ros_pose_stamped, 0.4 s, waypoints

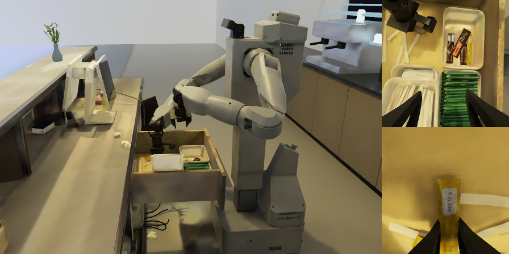R 538 33 -178, -4 3 -100, 33 95 2, 20. L 420 227 99, -6 -46 -89, -100 -4 9, 54. Camera 550 1857 689, -10 -93 -34, -99 11 0
right_pose: {position: {x: 0.5380, y: 0.0326, z: -0.1779}, orientation: {x: -0.165, y: -0.986, z: -0.012, w: 0.022}}
right_gripper: {position: 0.0196}
left_pose: {position: {x: 0.4203, y: 0.2267, z: 0.0993}, orientation: {x: 0.707, y: -0.666, z: 0.140, w: 0.192}}
left_gripper: {position: 0.0537}

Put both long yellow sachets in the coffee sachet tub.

right_pose: {position: {x: 0.4574, y: 0.0640, z: -0.0821}, orientation: {x: -0.346, y: -0.936, z: -0.026, w: 0.063}}
right_gripper: {position: 0.0000}
left_pose: {position: {x: 0.4180, y: 0.2256, z: 0.0981}, orientation: {x: 0.707, y: -0.667, z: 0.139, w: 0.191}}
left_gripper: {position: 0.0550}
